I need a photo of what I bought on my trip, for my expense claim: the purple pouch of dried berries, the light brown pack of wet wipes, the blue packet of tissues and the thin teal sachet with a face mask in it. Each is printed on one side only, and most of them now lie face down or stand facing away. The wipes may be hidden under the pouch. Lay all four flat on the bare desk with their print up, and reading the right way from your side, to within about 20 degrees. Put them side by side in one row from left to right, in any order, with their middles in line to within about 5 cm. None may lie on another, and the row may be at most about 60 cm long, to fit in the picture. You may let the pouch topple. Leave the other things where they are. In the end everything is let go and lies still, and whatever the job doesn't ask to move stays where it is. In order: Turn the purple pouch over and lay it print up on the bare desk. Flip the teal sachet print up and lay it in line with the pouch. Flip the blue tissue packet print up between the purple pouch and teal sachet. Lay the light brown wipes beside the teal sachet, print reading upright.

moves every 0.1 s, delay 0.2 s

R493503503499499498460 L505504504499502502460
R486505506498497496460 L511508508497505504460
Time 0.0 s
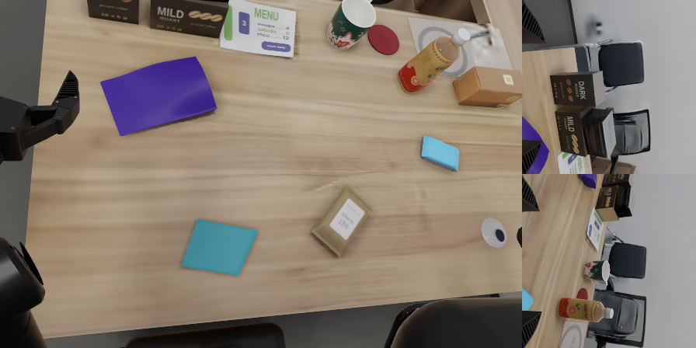C564 R656622295454526585588498548095e636637180 L461624329519526595598502480095e478653214

R468511513494494491460 L523517518494510509460
R456517519492492487471e527483497 L533523526491515512460
R444519521492489485487e538479504 L540528531489518514460e455479522
R441523520490489485495 L541530533489518516460
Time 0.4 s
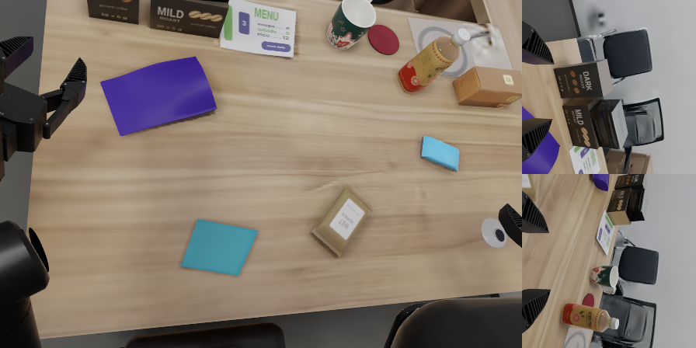C564 R648625299453535581585492552056e640635181 L468629334525534591595509470054e471651216

R438521520492487485500 L542530534489519516463
R438519520495486485500 L542530534489519516477
R438520518497486487500 L541529534490519516491
R438519517498486487500 L541529533490519516500
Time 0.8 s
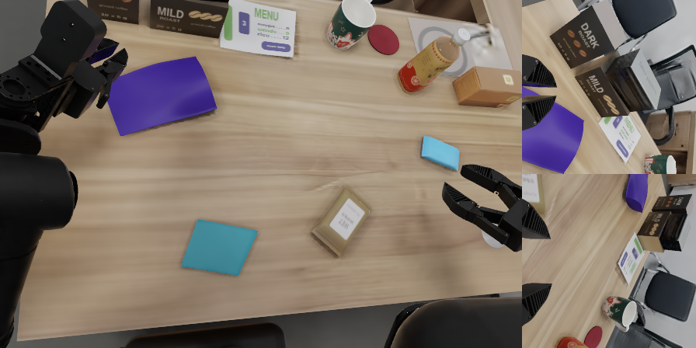C564 R622635310452557567571480568048e660627194 L486643349539557573577523441000e455639232

R438519516500486487500 L540530534489518516500
R437518516502485488500 L539530534489518517500
R437520513505485489500 L538529533490518516500
R439519512509486488500e500486569 L535528531491517515500
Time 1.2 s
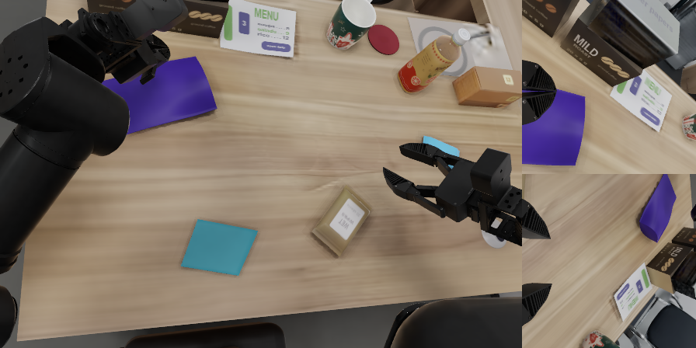C564 R597643318452566558552469579048e671622220 L503656362541576551552527419000e456627253

R438520509511486488500e490492565 L524520523494511511500
R439520509512486488500 L513512515496506507500
R439519506515488489500 L504505507498503503500
R440518503519489489500 L502501503
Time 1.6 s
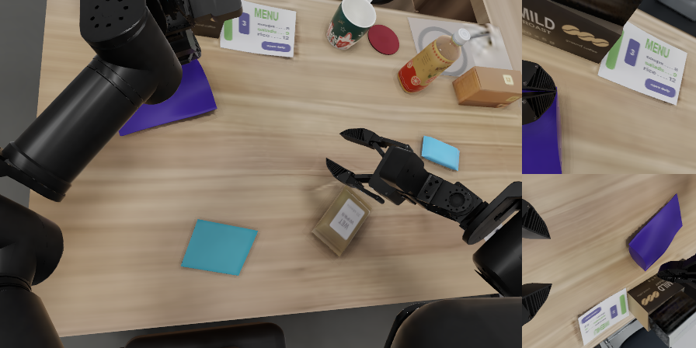C564 R577649323453565559534452581048e670619243 L514664371536586537533525409000e465618268

R442518498520489489500
R446518498521490489500
R446520501518491489500
R446522505514491488500
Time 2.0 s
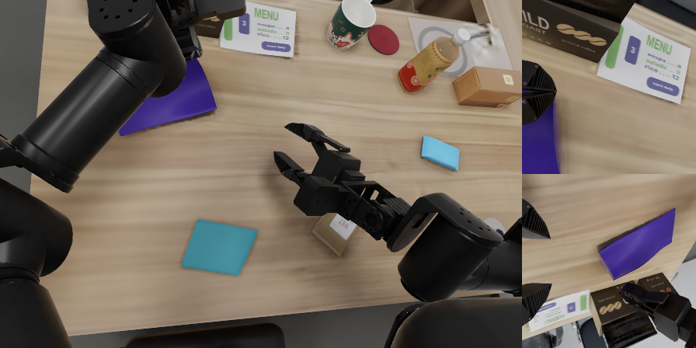C564 R554655326453553571514426566048e656623262 L514665372535587536531525408000e467616270

R444522513511492486500
R445522519508493485500
R447520520507493486500
R451518521506494487500
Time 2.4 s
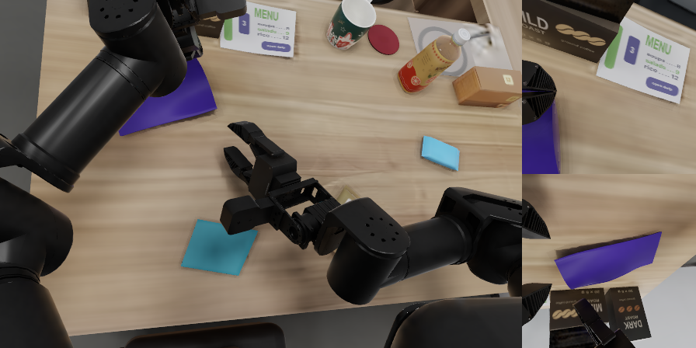C564 R531664329453548574493414551048e635624277 L515665372535587536531525408000e467616271

R465514515504496491500e461496509
R479507511503498494500e476500502
R493507505501499497500
R496502500
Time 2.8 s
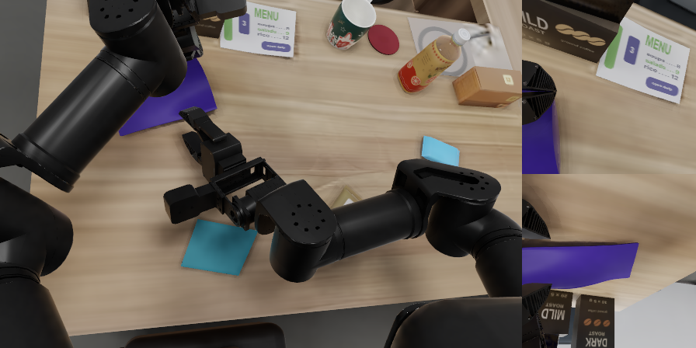C564 R513670337456550574475414544048e615621285 L515665372535587536531525408000e467616271

hold
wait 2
R499501502 L501506498
R498502504 L502513497
R496503506500501500500 L502517496
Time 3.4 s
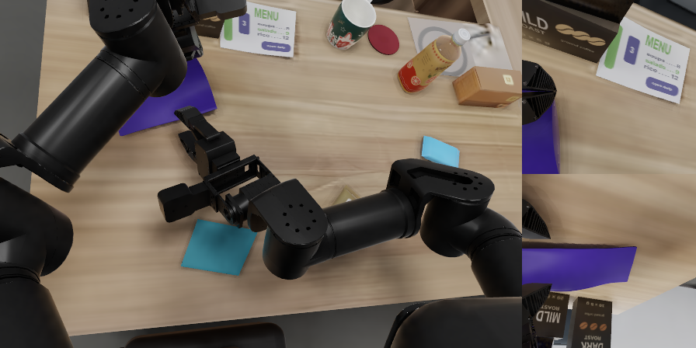C564 R512671337456550574474414543048e613621285 L515665372535587536531525408000e467617270

R494503506 L501517496
R495503505 L500513497
R497502505 L500510498
R498501503 L500506499
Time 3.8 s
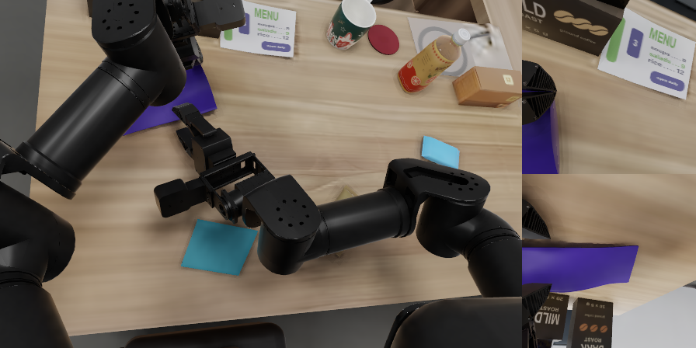C564 R511672339456550575474414543048e612622285 L515671371535586536531525408000e467619269

R498500501e498504497 L499505498
Re498504497 L499505498
L499505498
L499504498
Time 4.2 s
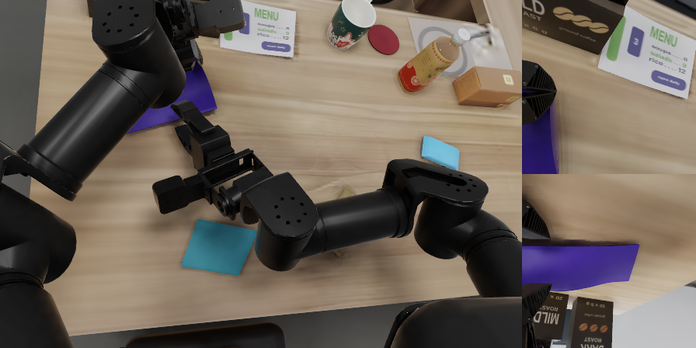C564 R510673340456550575474413543048e611622284 L516671371535586536531526408000e468619269

L499504498
L499504498
L499503499
L498505501
L497506504
L496506505
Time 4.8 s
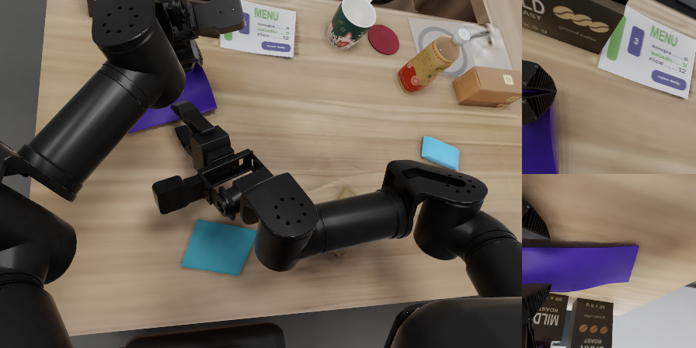C564 R510673340456550575474414543048e611623284 L516672371536586536531526408000e468619269

L496506505
L497505502
L498503500
L498503499
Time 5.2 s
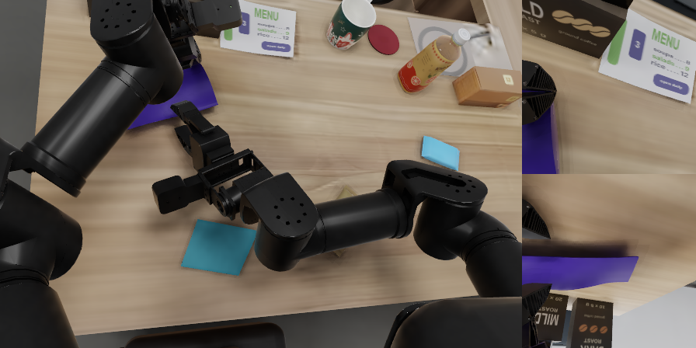C564 R510673340456550575475414543048e611623284 L515673373536586536531526408000e469619270

L498502499
L499502499
L499502499
L499502499
L499502499
R498500503 L499503499
R496500506 L498504500
R494500511 L498504500
R493500515 L499503499
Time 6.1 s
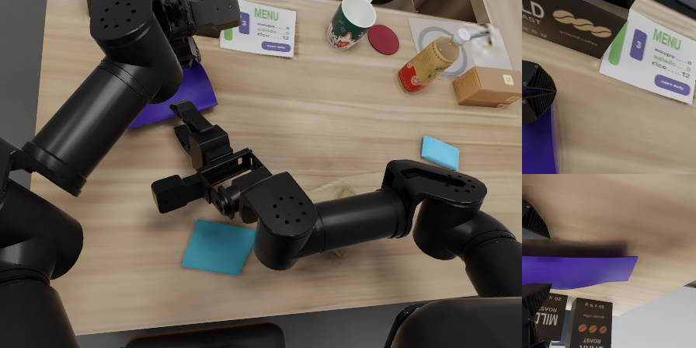C564 R509673341456550574474414543048e610622284 L515673374536586536531526408000e469619270

R493499517 L499502499
R493499516 L499502499
R494499513 L499502499
R496500511 L499502499
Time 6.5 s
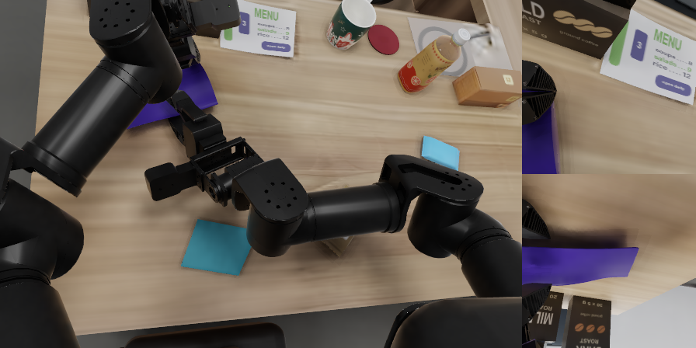C564 R506673346456550574474414543048e608622285 L514673374536586536531526408000e469619270

R499500506500501500460e496503498 L499502499
R500499503500501500460e498503498 L499502499
R500499501501501500462 L500502499
R501498503501501500476 L500502498
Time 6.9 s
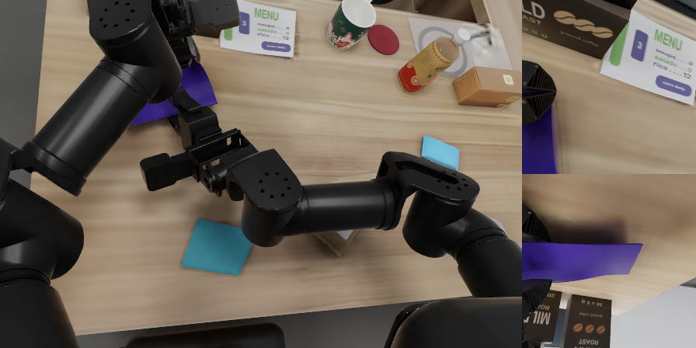C564 R505674349456551574474414544025e606622285 L514674374535586536531526408000e469619270

R501497502501500500478 L500502498
R501497502501500500478 L501501499
R501498502501500500478
R500498502 L500495499
R500498502 L500489499
R500498502 L501476500
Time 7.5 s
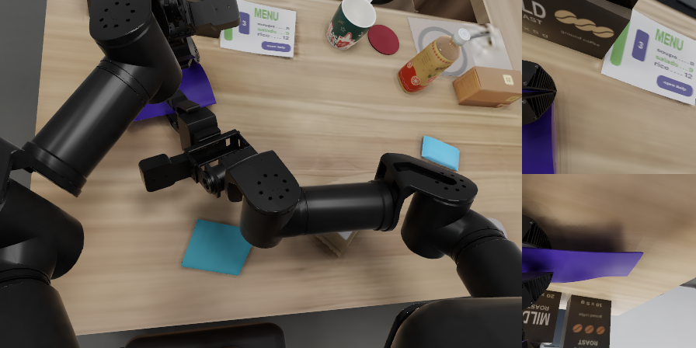C564 R505674349457551574474414544023e605622284 L514674374535586536531525408000e469618270

R500498501 L501466502
L499473505
L498487505
L498495503
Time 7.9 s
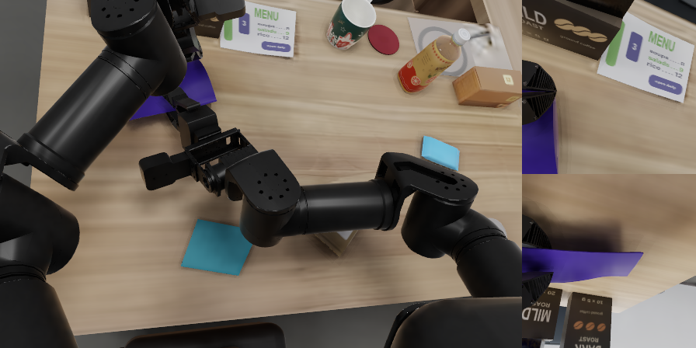C564 R505673350457550575474413543023e605622284 L515665373536587534531524408000e468616271

L499495503
L499495503
L499496502
L499497502
L499498502
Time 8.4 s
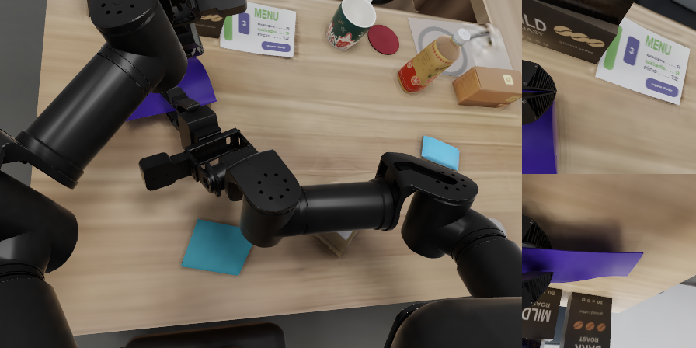C564 R505673349457550575474413543023e605622284 L515665373535587535531524408000e468616271

hold
hold
hold
hold
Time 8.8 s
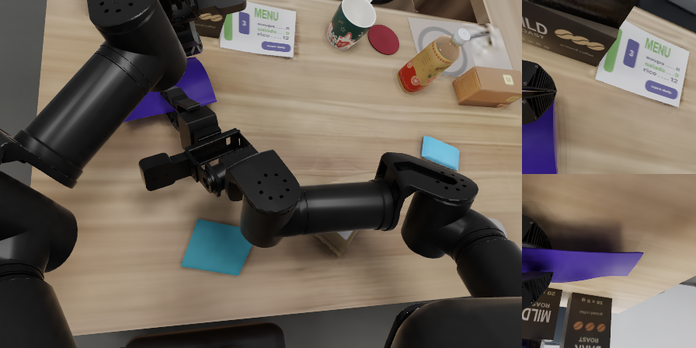C564 R505673349457550575474414543023e605622284 L514664373535587535531525408000e468616271

R500498500 L499495498
R500496500 L497489497
R500488501 L493476494
R500482501 L491466491
R499473501 L490459490
R499467501 L490458489
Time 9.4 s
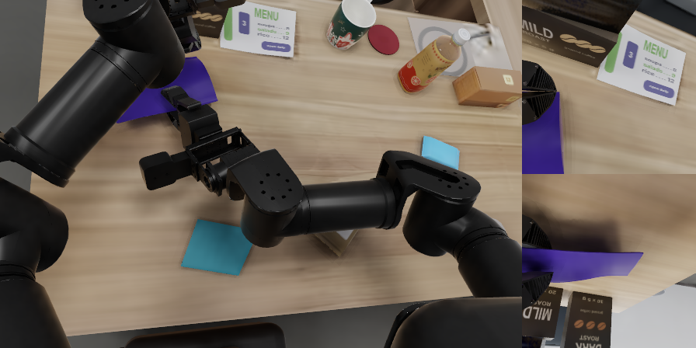C564 R505669349457551575474414544023e606620286 L512656371535587535531524408000e464613271

R500462500500498501490 L488462482502506498540
R501462499500497502490 L488465476503512496540
R507470492498491505490e533491504 L485473466503519494540
R511479482495485507490 L486477460504524492525
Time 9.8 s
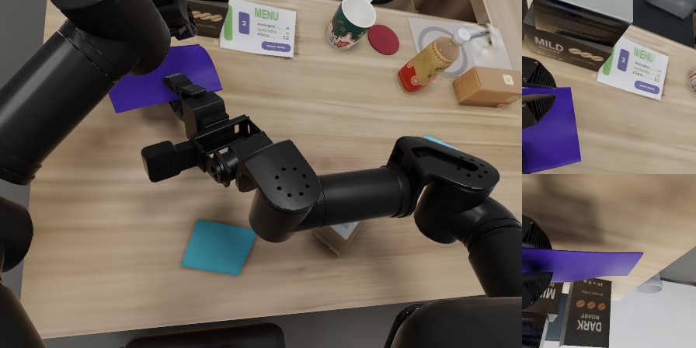C564 R506656348455551573474414544023e612614289 L507640364541585534524526406025e455610266

R520489477491482509490 L483479455504522491513
R519491471489479510490 L485477452503521491505
R523491473487480510490 L487474446503518492500
R522489473485481511490 L489472443503514491500
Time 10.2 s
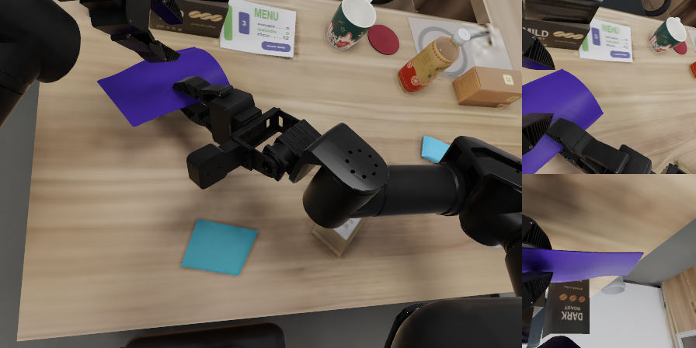C564 R511652338432553551472417548023e632611286 L502629345561577520494530405049e442609253

R522488475483485511490 L493474444503509493500
R522490477481488510490 L495477447502505494500
R520488477479491510490e520506483 L499478449502502495500
R519488479477494511490e516509483 L501480452501500496500
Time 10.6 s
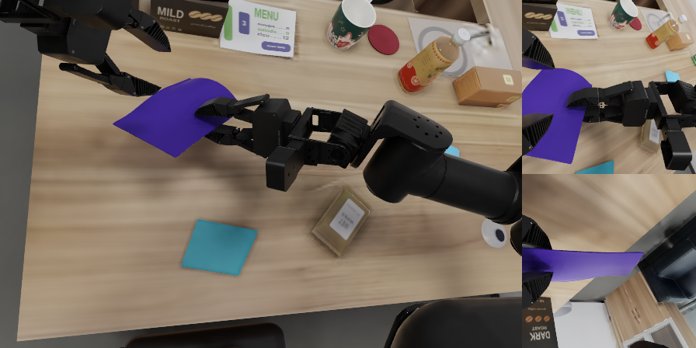C564 R519648326416550522471425559022e649609280 L499619326571569514484535408049e432608240

R516486480476497513490 L506488459501501497500
R515487482477500512490 L509495468501501497500e488478466
R513487482478501512490 L516503476501504495500e494490479
R511487482478501512490 L520509482501506495500
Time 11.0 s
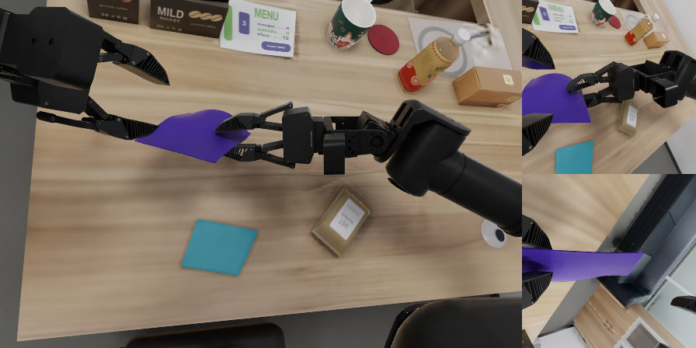C564 R526643316407538499477444580022e656611273 L500610308576563515486539409049e425601224

R507491487484501509490 L520512491500505496500
R505494492491501505490e505507490 L517511497501504497500
R502495495496500503490 L510507499501503498500
R501497499 L503503499
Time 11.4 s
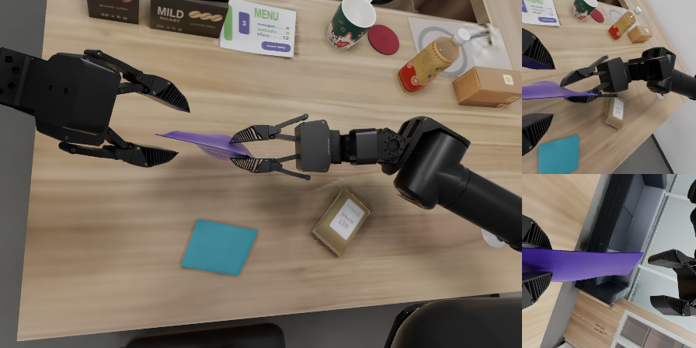C564 R530639310403523493485465593022e660613268 L508614303581558512482542411049e424601219

R500497500
R500498500
R499498500
R499498500
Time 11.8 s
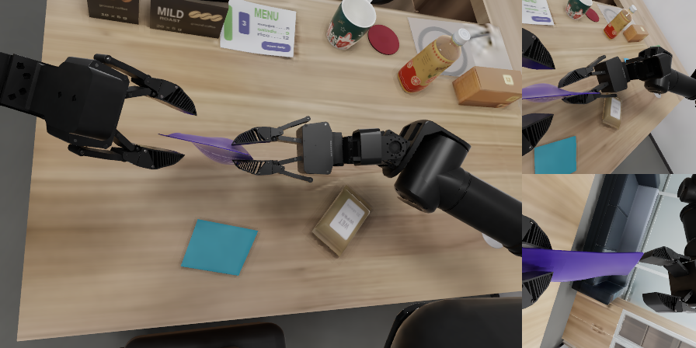C564 R530638310403522492485466593022e660614267 L509614303581557511482543411049e425603220

hold
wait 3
L509507499499497500481
L518515498498495500481
L522518497498497501485
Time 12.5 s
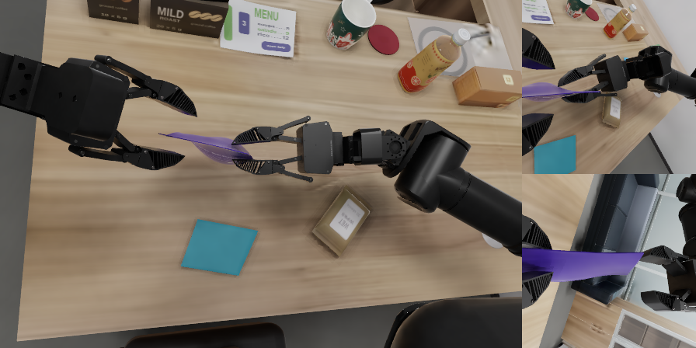C564 R530638310403521492485466593022e660614267 L510614303581557512483543411047e425604220

L522517500499500500494
L514508500500501500468
L505502499500500500469
L500499500500500500479
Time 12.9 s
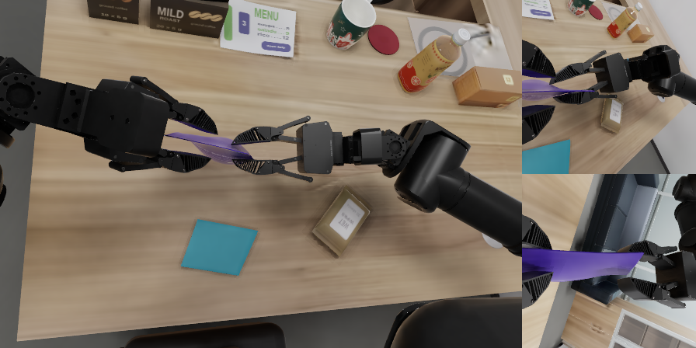C564 R530638310403521492485466593022e660614267 L518621303581558513485541410022e426606221

L499500500500500500495
hold
hold
hold
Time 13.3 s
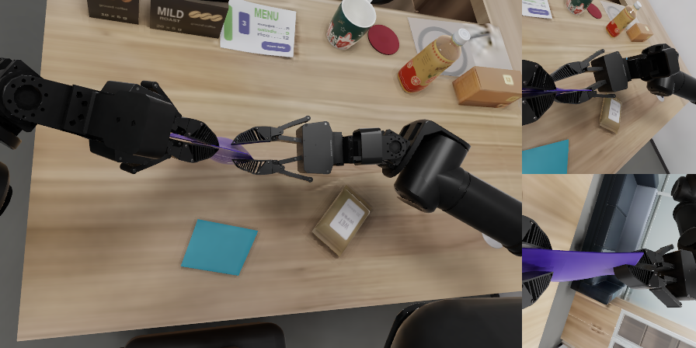C564 R530638310403521492485466593022e660614267 L518621303581558513485541410000e427607222

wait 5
R501500500500500500529
R500500500500500500529
R500500500500500500525
R500501500500500499511
hold
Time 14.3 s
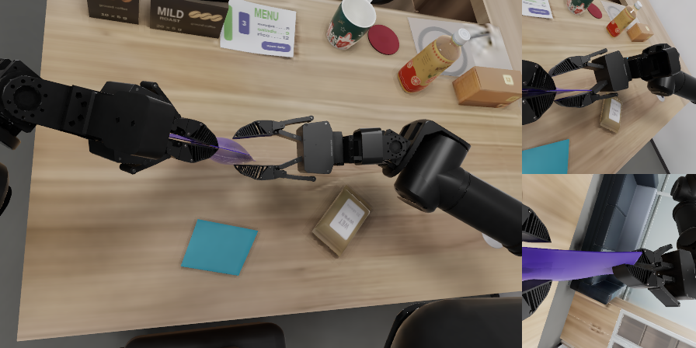C564 R530638310403521492485466593043e660614267 L518621303581558513485541410000e426607222

hold
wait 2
R508499500
R516497501
R533493503
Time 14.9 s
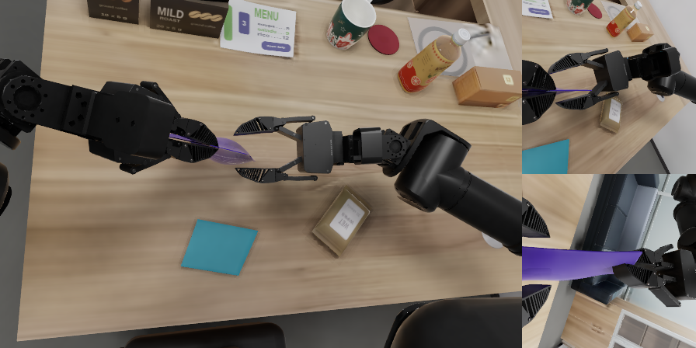C564 R530638310403522492485466593050e661614266 L518621303581558513485541410000e426607222

R546490503
R541492502496504498540 L497502502496500501500
R530495498493507496540e522483478 L494503504493500502500
R510499490488510493536e517485482 L489505508487500504500
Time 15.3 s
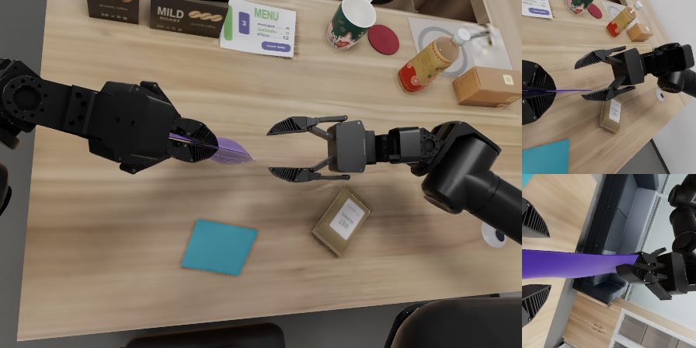C564 R544635311403522493486467593054e668608261 L517621303580558513485540410000e427607223

R496503486483513491518 L484507510481500506500
R487505479482513489507 L480508513478498507500
R487507479483513488500 L479508513477497507500
R486511476485510486500 L479508512476496507500
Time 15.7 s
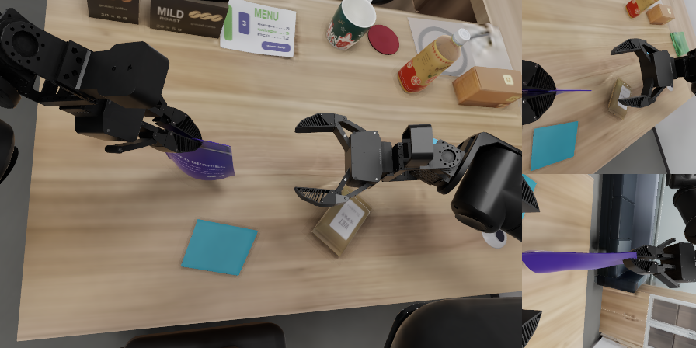C564 R548637307407536506503493600095e674602256 L510625306575567496484513402000e430608233

R486517475485507483500 L479509511476496508500
R487523474491502481500 L478509511476496508500
R489529476496498479500 L478509511476496508500e509479530
R494535477503493479500e465518531 L479510511476495508500e505463528
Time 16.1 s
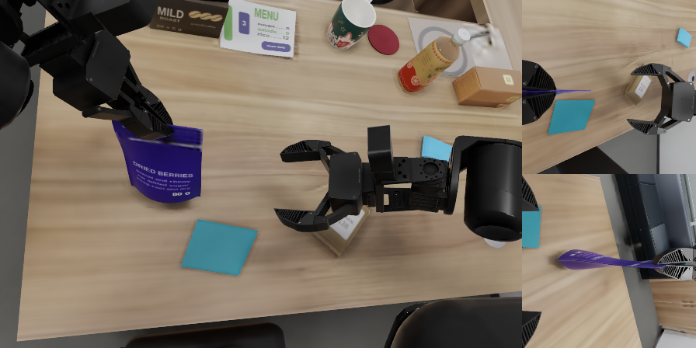C564 R543644298417556507516510598095e670602262 L502629309568570478489480403000e434605245

R497537482510489481500e466518526 L477510511476495509500
R497537481508492482500 L479513509481496508500
R495537477505495480500 L483516507486497507500
R492535477500500480500 L491519503491499504500
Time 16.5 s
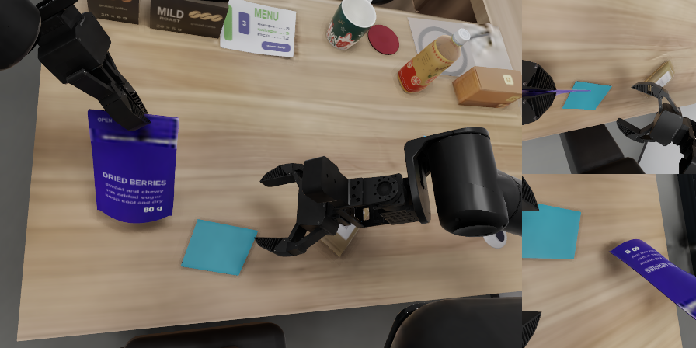C564 R542659290438578505509501600095e655608274 L494633313563566459498448414000e437593256

R489533476495505480500 L495521501496500502500
R492526483495505485500e457492522 L499517499e502495502
R496520490497504489500e473481519 L500513499e500492501
R500510499500502494500 L498504500500500501540
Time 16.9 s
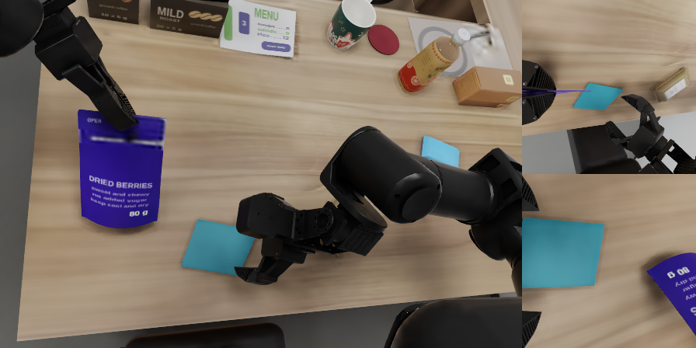C564 R538672280460592504510500599095e635615284 L491641314561564453502440420000e440588261

R500503499 L499500500500500500540
L499499500500500500540
Re500490505 L499498500500500500540
Re500488506 L499496502499500500540e502488503
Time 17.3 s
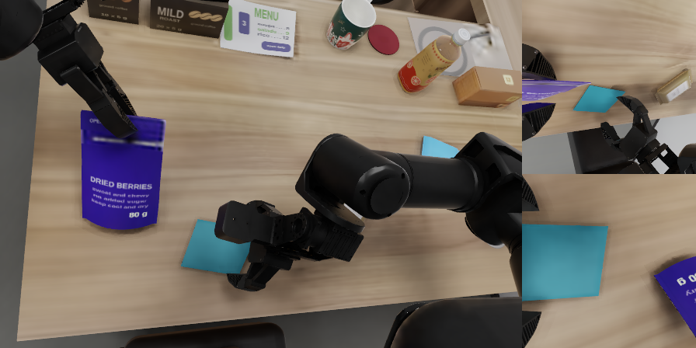C564 R538676278468595504513500599095e630610288 L490642314561564453502440420037e440586261

L499494504499500500540e503486505
L498492506500500502532
L499491506500500501519
L499492505500500500509
